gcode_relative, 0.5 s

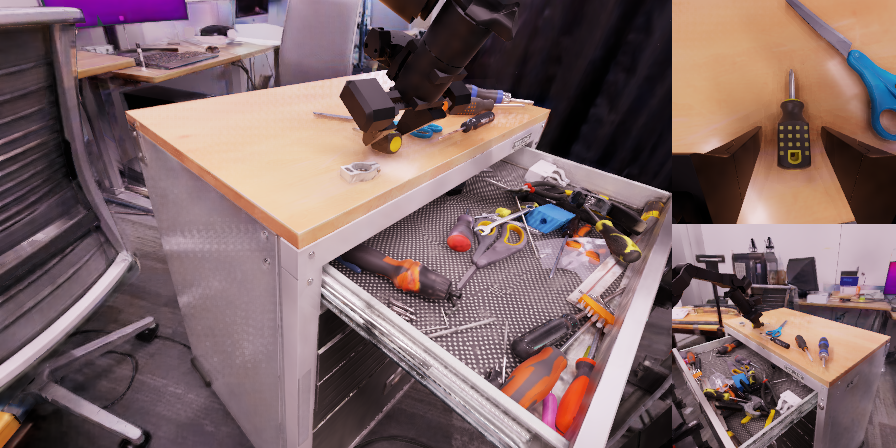R 484 211 24, 52 -4 -85, -8 -100 0, 54. Camera 170 590 200, 60 -57 -57, -66 -75 6

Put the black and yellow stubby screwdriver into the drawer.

G91 G1 X-0.7 Y0.3 Z-1.5 A0.0 B0.2 C0.0 S0.0
